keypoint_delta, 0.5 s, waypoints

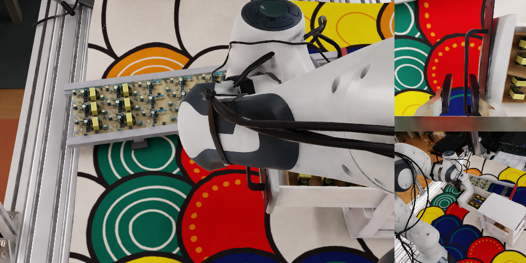R 94 730 424, 0 100 0, 100 0 0, 23. Camera 892, 2 84 54, 100 -2 0

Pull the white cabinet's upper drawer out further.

R486500503505500498495500498
